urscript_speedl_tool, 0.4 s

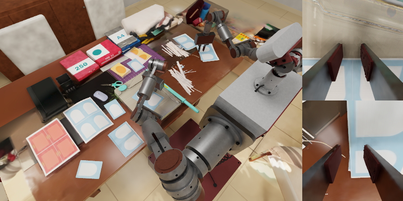R 449 989 1169, 2 100 -1, 99 -2 14, 33. L 27 989 734, 8 99 12, 82 0 -57, 26. Camera 1043, 0 84 54, 100 -1 0

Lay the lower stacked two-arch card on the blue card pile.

speedl(in_tool([0.000, 0.000, 0.000, 0.00, 0.00, 0.00]), a=5) # right
rq_move(153) # right
speedl(in_tool([-0.013, 0.000, -0.001, 0.00, 0.00, 0.00]), a=5) # left
rq_move(172) # left
